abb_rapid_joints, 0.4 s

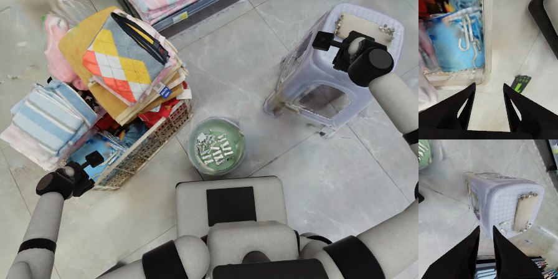R joints -90 61 -71 -95 11 53 -65, 496 -340 586, 30 -16 -94, 82 -45 34, 23. L joints -72 102 -88 -103 18 26 -56, 214 510 382, -7 0 -100, -76 -65 5, 50. Camera 137 86 1249, 22 -2 -98, -8 -100 0
T_ROB_R: MoveAbsJ [-90.4,61.0,-70.8,-95.3,10.7,52.9,-64.8], vmax, fine, tool0;
T_ROB_R: g_MoveTo 23.2;
T_ROB_L: MoveAbsJ [-72.0,102.3,-88.3,-102.8,17.5,25.6,-56.5], vmax, fine, tool0;
T_ROB_L: g_MoveTo 49.7;

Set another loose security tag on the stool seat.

T_ROB_R: MoveAbsJ [-94.3,60.9,-72.3,-101.3,13.0,59.8,-64.9], vmax, fine, tool0;
T_ROB_R: g_MoveTo 24.1;
T_ROB_L: g_MoveTo 50.2;
